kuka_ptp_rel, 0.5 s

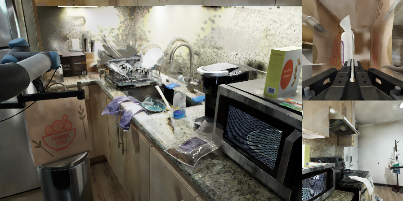R joints -101 -43 45 -105 -101 60, 83 856 146, 22 18 -96, 31 -95 -11, 4. Camera 262 -442 580, 27 89 -36, 96 -29 0

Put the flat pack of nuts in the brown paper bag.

PTP_REL {A1 0.15, A2 0.67, A3 0.79, A4 -1.53, A5 -0.24, A6 -0.45}
GRIP(0.5)
